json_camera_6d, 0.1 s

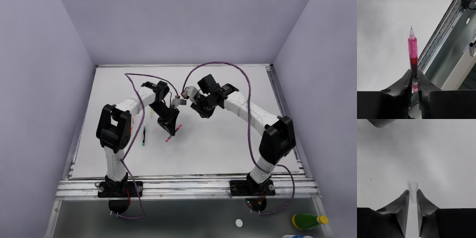R 116 -22 950, -36 22 91, 44 -82 37, 13. L -26 63 926, 60 66 45, 54 7 -84, 9. Camera 951, 0 -49 -87
{"right": {"position": [0.116, -0.022, 0.950], "rotation": [-0.826, -0.530, -0.193, 0.437, -0.818, 0.375], "gripper": 0.013}, "left": {"position": [-0.026, 0.063, 0.926], "rotation": [0.586, -0.747, 0.313, 0.541, 0.073, -0.838], "gripper": 0.009}}

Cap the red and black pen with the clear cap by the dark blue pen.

{"right": {"position": [0.094, -0.039, 0.929], "rotation": [-0.855, -0.303, -0.421, 0.226, -0.948, 0.224], "gripper": 0.000}, "left": {"position": [-0.025, 0.060, 0.922], "rotation": [0.579, -0.756, 0.304, 0.533, 0.070, -0.843], "gripper": 0.000}}
